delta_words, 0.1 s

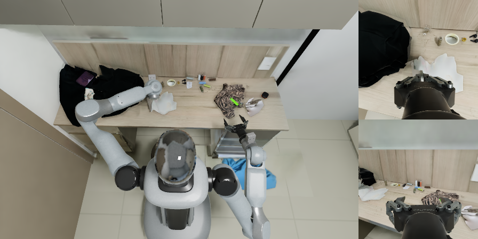R 325 1056 562, -23 28 93, 97 -2 25, 101. L -188 1120 753, -15 90 41, 98 10 15, 9. Camera 1257, 0 89 46, 100 0 0

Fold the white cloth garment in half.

L right 45 up 8 away 16 tipaway 1 cw 1 tipleft 1 close 9
